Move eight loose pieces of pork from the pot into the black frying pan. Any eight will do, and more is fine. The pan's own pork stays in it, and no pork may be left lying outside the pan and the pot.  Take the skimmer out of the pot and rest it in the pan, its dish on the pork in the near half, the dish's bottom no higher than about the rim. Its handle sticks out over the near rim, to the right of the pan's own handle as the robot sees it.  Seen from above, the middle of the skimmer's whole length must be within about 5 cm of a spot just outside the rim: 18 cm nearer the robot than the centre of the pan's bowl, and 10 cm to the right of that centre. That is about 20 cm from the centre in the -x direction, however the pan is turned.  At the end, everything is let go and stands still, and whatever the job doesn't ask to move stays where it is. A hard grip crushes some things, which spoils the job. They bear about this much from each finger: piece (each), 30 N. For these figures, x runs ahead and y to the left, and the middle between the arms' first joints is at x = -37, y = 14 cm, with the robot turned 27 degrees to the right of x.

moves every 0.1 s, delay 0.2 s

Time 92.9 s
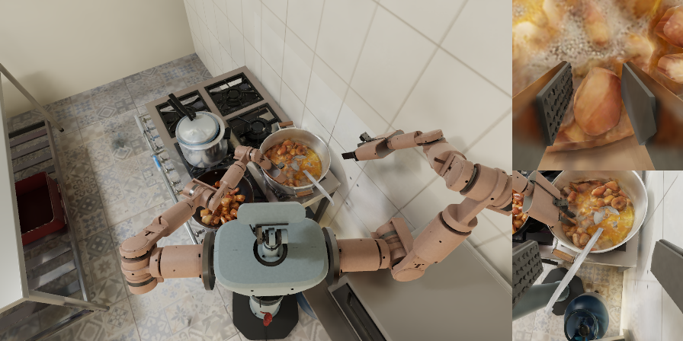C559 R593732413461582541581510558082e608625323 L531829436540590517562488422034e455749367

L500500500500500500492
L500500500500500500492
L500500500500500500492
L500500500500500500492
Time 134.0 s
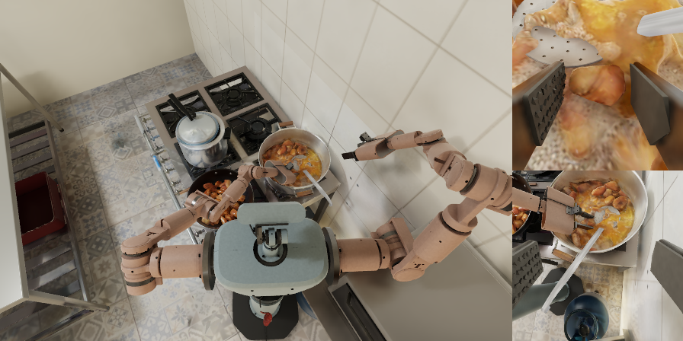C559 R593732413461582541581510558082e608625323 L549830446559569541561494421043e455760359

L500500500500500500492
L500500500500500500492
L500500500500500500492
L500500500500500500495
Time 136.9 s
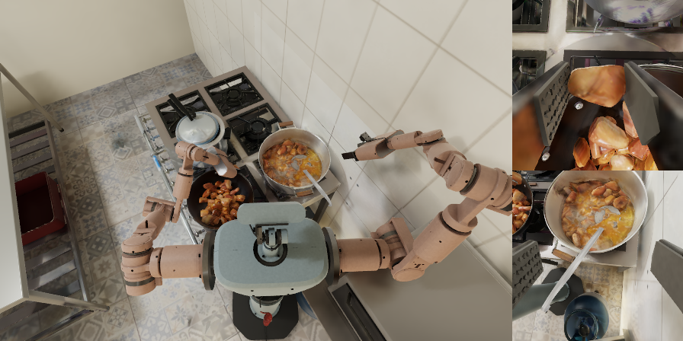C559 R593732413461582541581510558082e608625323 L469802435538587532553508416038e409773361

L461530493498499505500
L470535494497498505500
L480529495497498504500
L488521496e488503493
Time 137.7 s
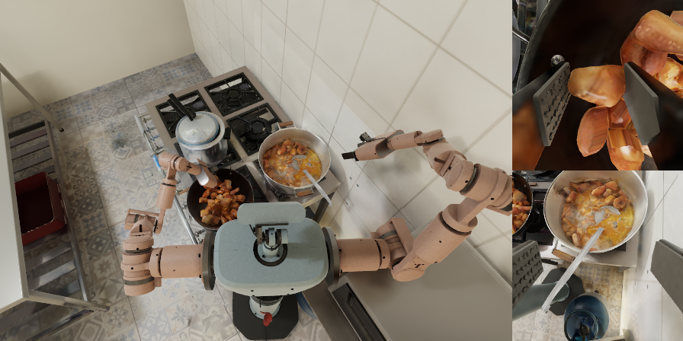C559 R593732413461582541581510558082e608625323 L445820431529591530555510417038e393778352

hold
L500500500500500500518
L500500500500500500518
L500500500500500500507
hold
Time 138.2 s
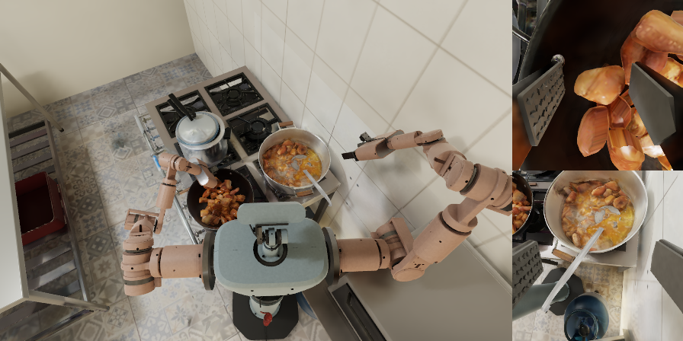C559 R593732413461582541581510558082e608625323 L445820431529591530555510417055e392778352

hold
hold
L499491499
L498482498
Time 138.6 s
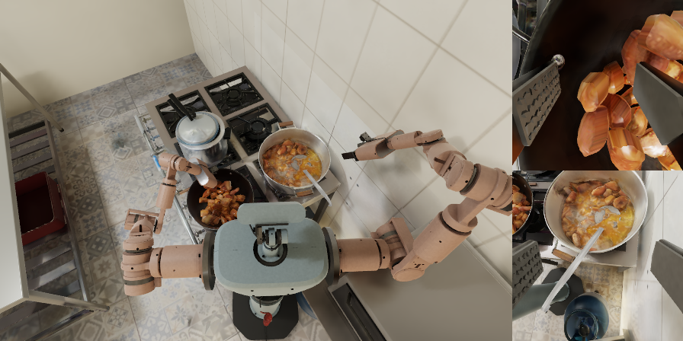C559 R593732413461582541581510558082e608625323 L445820431529591530555510417055e392778352

L497471497500500500521
L496463497501500499521
L497468498503501496506
L498476498504502494500
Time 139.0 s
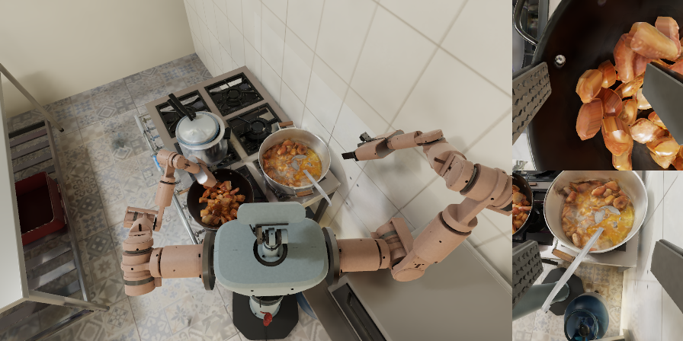C559 R593732413461582541581510558082e608625323 L445812428529591529554509417073e392776354

L498488499502502497500
L498497500
hold
hold
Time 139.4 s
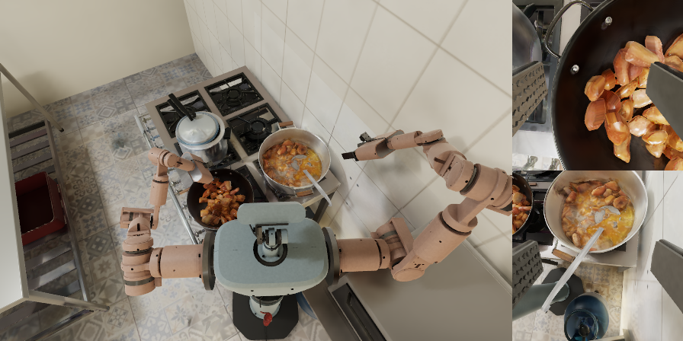C559 R593732413461582541581510558082e608625323 L444803428535588532554509416076e389775355

hold
L508497499501502499468
L515493499502503498468
L532485498505508496488
L547478496508513495500
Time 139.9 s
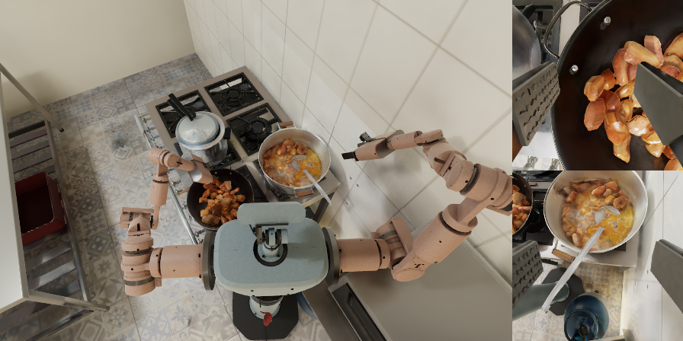C559 R593732413461582541581510558082e608625323 L446802428536588532552509415048e390775356

L557475493510515494500
L563475491511517492500e513498505
L565478489511518491500e511499503
L563480487511519492500
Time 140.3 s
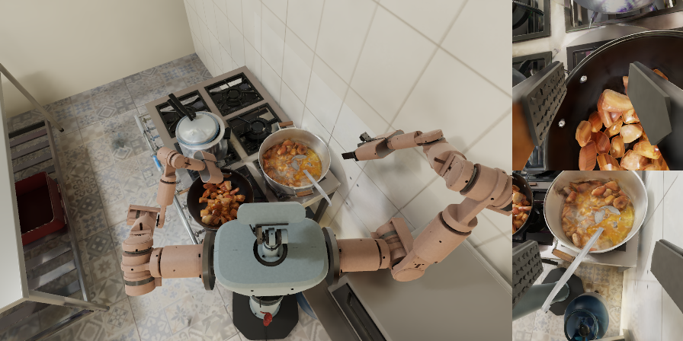C559 R593732413461582541581510558082e608625323 L470792426551579535534519408046e397775357

L565483484511519491500
L565486482511519490500
L565491480511520489500e515507494
L565495478511520488500e515506493
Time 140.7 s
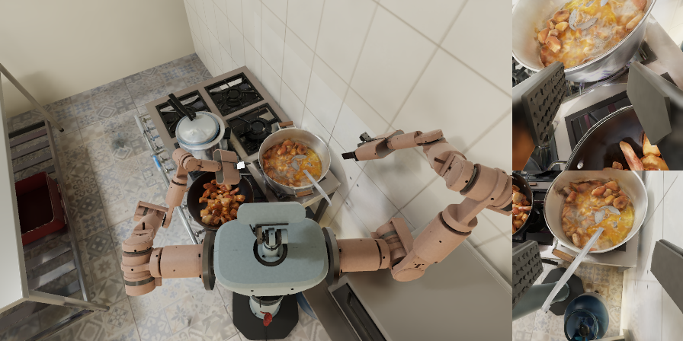C559 R593732413461582541581510558082e608625323 L497784422569565531509535407046e404776357

L561499476511519489500
L560501474510519488500
L559502472509519487500
L557503471509518487500
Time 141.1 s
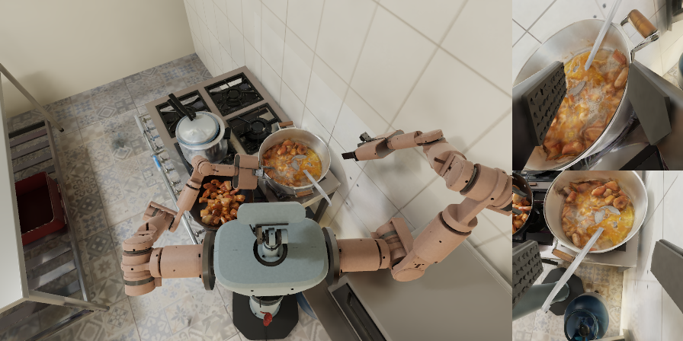C559 R593732413461582541581510558082e608625323 L523783414586548518488553416046e413780354

L555504471508517486500
L555503472507517485500
L551505474506515485500e538493496
L547506476504513484500e540488499
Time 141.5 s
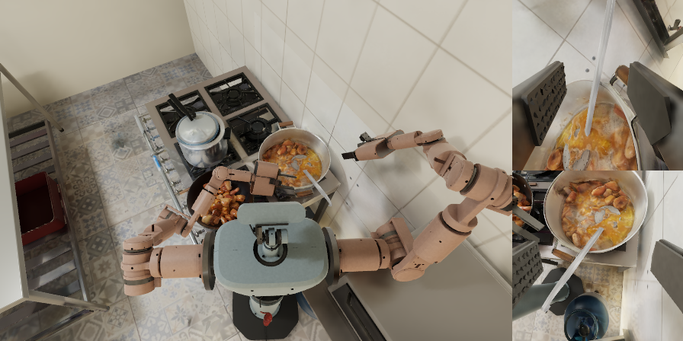C559 R593732413461582541581510558082e608625323 L544785404595531501479568429046e425781350

L534505484501509488500
L523501489499505492500
L511499495500502496500
L503499499
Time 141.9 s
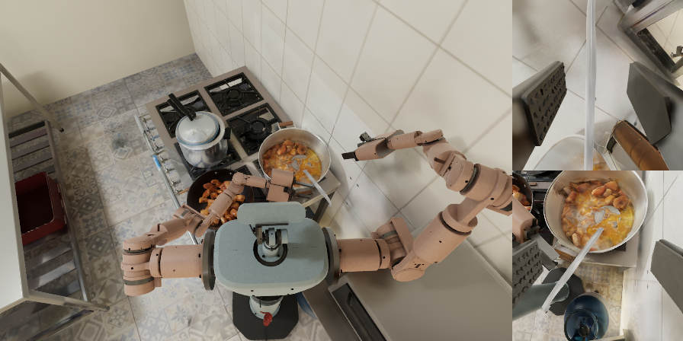C559 R593732413461582541581510558082e608625323 L562788395598511486482577439046e439778350

hold
hold
hold
hold
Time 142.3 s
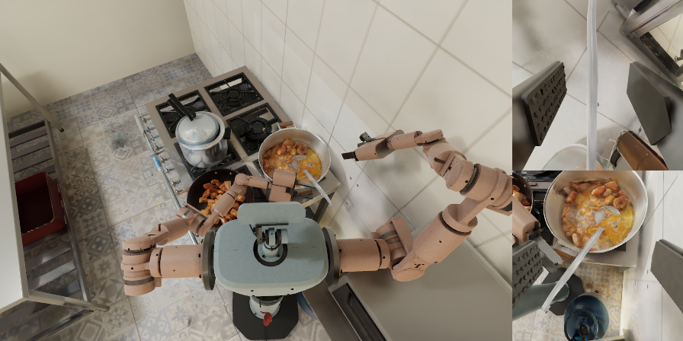C559 R593732413461582541581510558082e608625323 L563788395598511485483577438046e443776350

L509500498
L517501495
L523502494500501499491
L527502494500501499491
L524500495
L520499495
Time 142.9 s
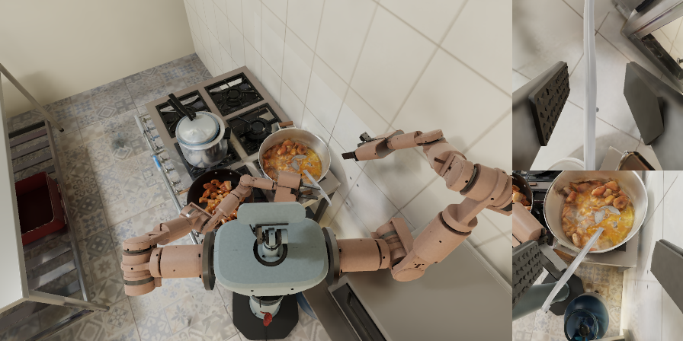C559 R593732413461582541581510558082e608625323 L572789393598510485483577438039e448773350

L511499497500500500462e504493505
L503500499500500500462e498497504
L500500501500500500488
L500500500499500500490
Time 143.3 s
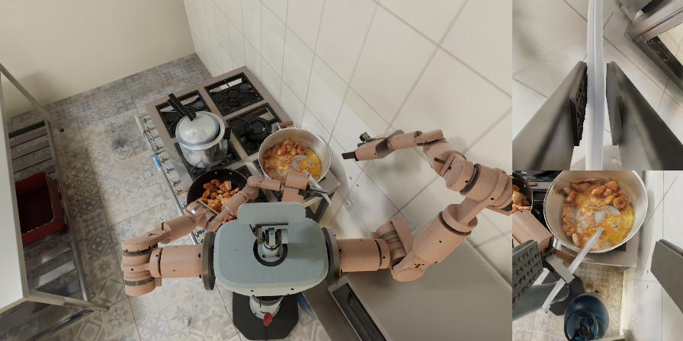C559 R593732413461582541581510558082e608625323 L577788393598509485484578439012e452769352

L500500500499500500490
L500500500499500500490
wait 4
L499491501
L498483502499499499490
L494470502500498498490
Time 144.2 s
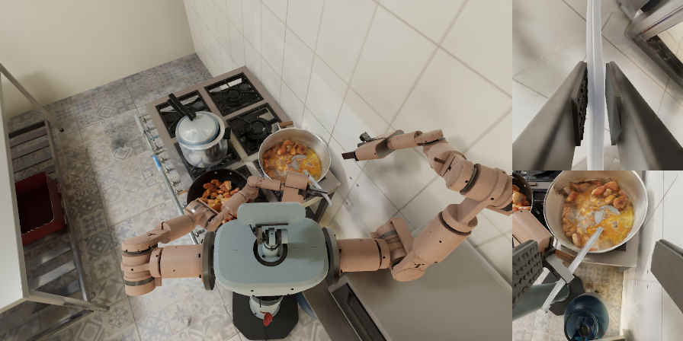C559 R593732413461582541581510558082e608625323 L577787393598509485484577438012e451770352

L490461501502498497490
L475459497504499496490
L463459494504499496490e455518505
L450466490505499496490e443519503
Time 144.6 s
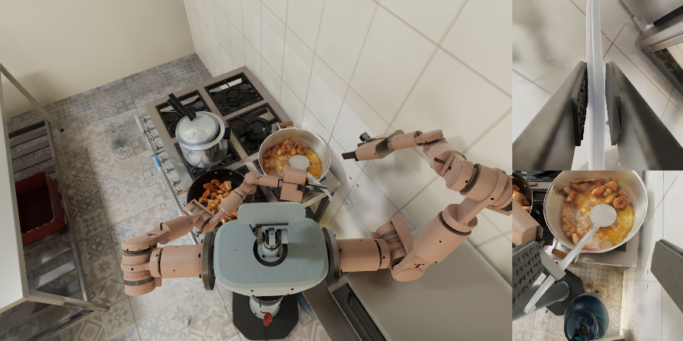C559 R593732413461582541581510558082e608625323 L572772393599505487487574434011e442775351

L440471485506500496490
L436481481506499495490
L435493476506499495490
L436506470506500495490
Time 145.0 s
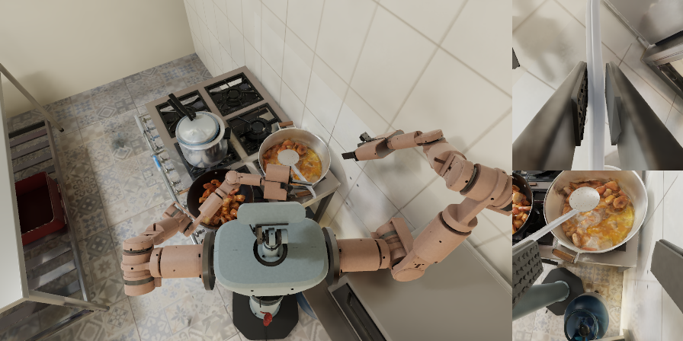C559 R593732413461582541581510558082e608625323 L549758386599499488493578438011e421783347

L438515467507499494490
L441520464507499494490
L442522462508499494490
L442520462507500495490
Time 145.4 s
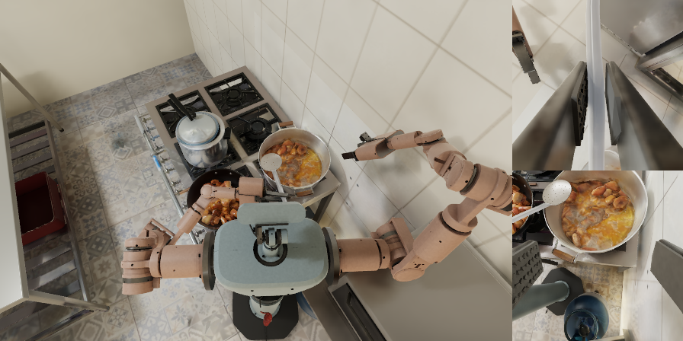C559 R593732413461582541581510558082e608625323 L524762371599492488501584445011e400791330

L442519462506500496490e449497450
L446516463505500497490e451491455
L449515463503502498490
L452517462503503498490
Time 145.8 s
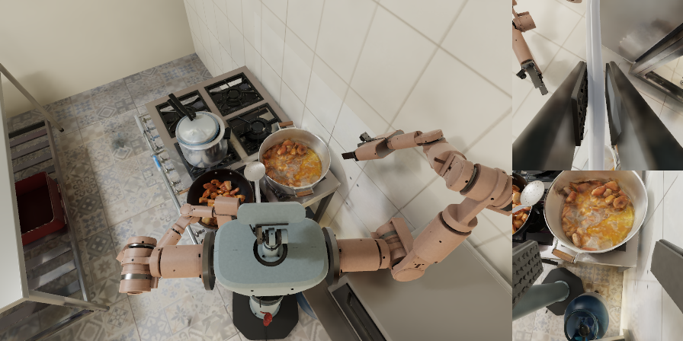C559 R593732413461582541581510558082e608625323 L501769354598486487506587452011e381791309

L455518460503503499490
L458521459502503499490
L461523460502503499490
L476520468500501500490
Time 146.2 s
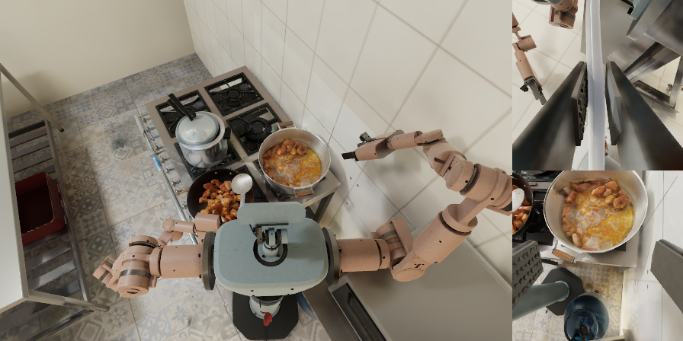C559 R593732413461582541581510558082e608625323 L482776337597484482506589455011e368785293

L489516477500498501490
L507513486499494501490
L521511493497491502490
L520507498497493502490e505499484
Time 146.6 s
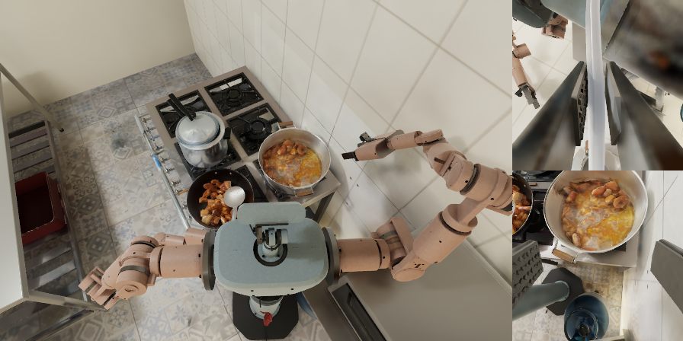C559 R593732413461582541581510558082e608625323 L477783327598485485506588454011e363780282

L514506500497496502490e503499492
L511505501497497502490
L510505502497497502490
L506503501497498501490
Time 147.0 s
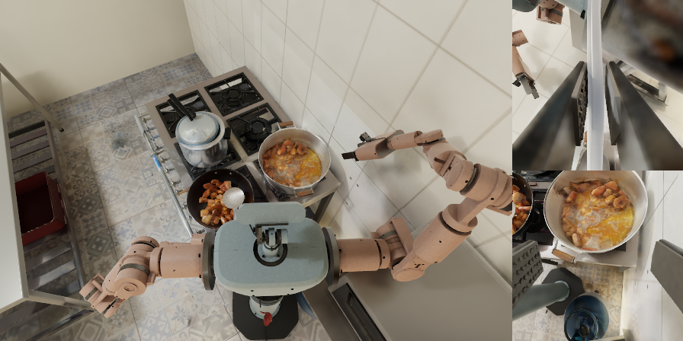C559 R593732413461582541581510558082e608625323 L484785327599487493508588454011e365780276

hold
hold
hold
hold
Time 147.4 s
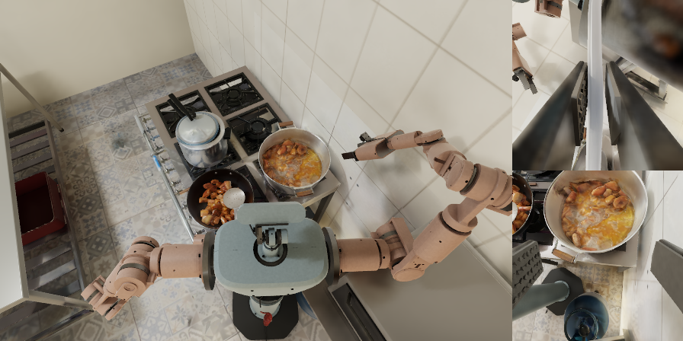C559 R593732413461582541581510558082e608625323 L485786328599488496509587452011e366780275

L498501493500502501490
L496501487500503501490
L496501487499503500490
L496501489498503500490
L498501494
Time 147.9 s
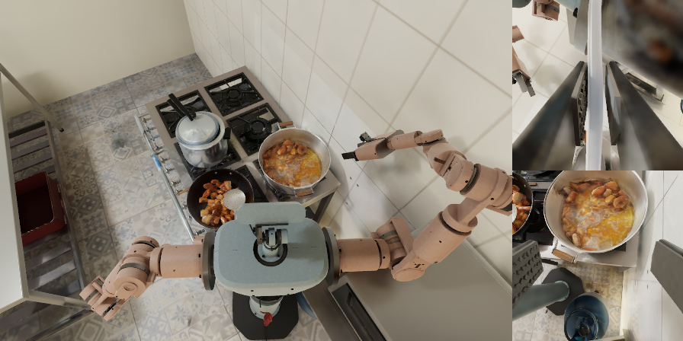C559 R593732413461582541581510558082e608625323 L485786325599489493507588452011e365780274

hold
hold
hold
hold
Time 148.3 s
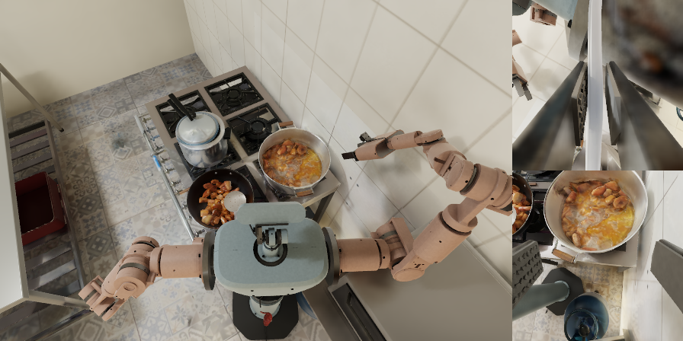C559 R593732413461582541581510558082e608625323 L484786323599489491506587452011e364779274

L500500500499500500540
L499500500500500500540
L499500500503500499540
L500500500501500500532
L500500501501500500518
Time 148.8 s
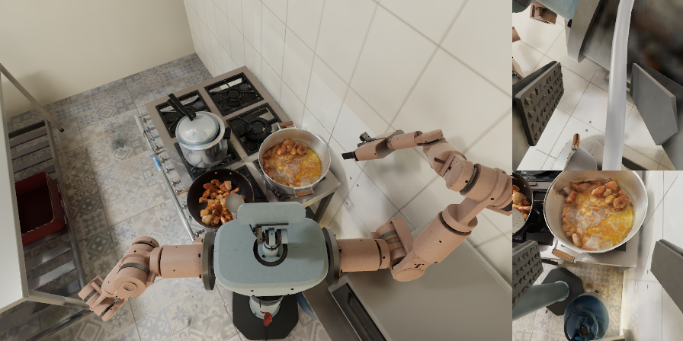C559 R593732413461582541581510558082e608625323 L484787322599489491505586448064e364779274

hold
hold
hold
hold
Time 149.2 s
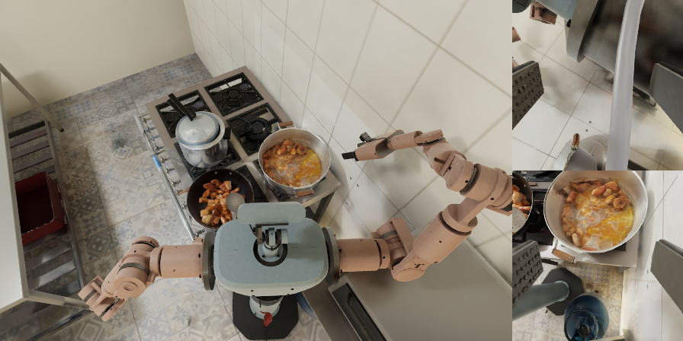C559 R593732413461582541581510558082e608625323 L484787323599489491505586449081e364779274

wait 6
L491501501
L482503502500502500500
L472502504500507500500
L464499506500509500500
L469495508500509501500
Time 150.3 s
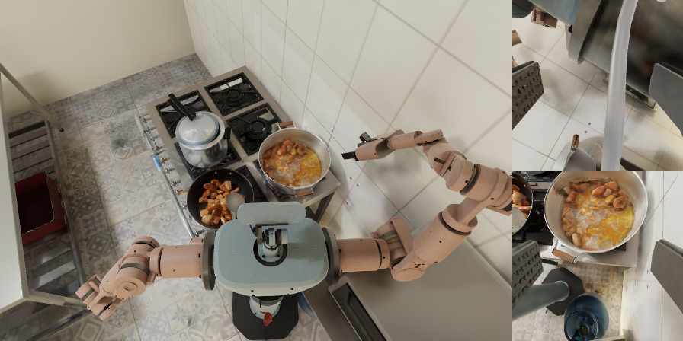C559 R593732413461582541581510558082e608625323 L479787322598488488504586448081e362778276

L477493507500508501500
L488496505501504500500
L497499502
hold
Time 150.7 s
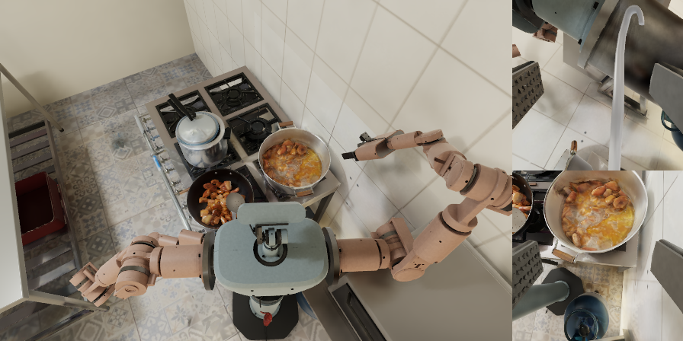C559 R593732413461582541581510558082e608625323 L467785325596489476497586450081e356775286

hold
hold
hold
hold
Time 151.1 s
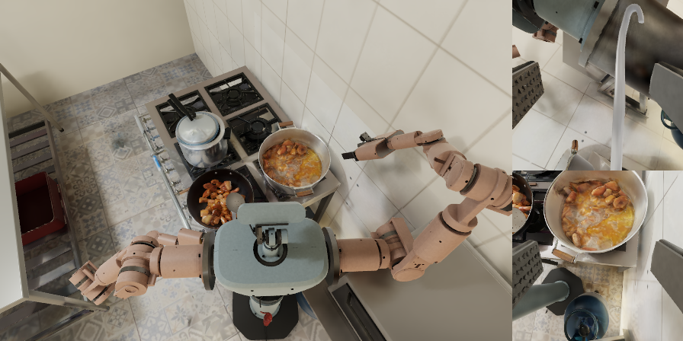C559 R593732413461582541581510558082e608625323 L467785325596489476497586450081e355775287

hold
hold
hold
hold
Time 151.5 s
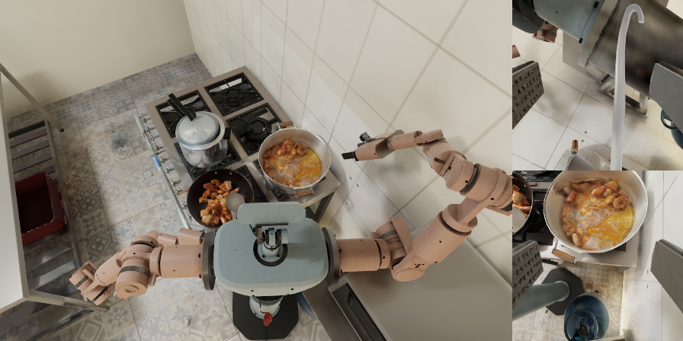C559 R593732413461582541581510558082e608625323 L467785325596489476497586450081e355775287

hold
hold
hold
hold
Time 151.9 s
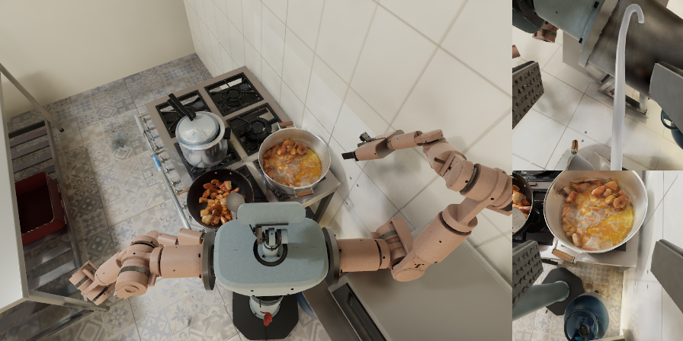C559 R593732413461582541581510558082e608625323 L467785325596489476497586450081e355775287

done
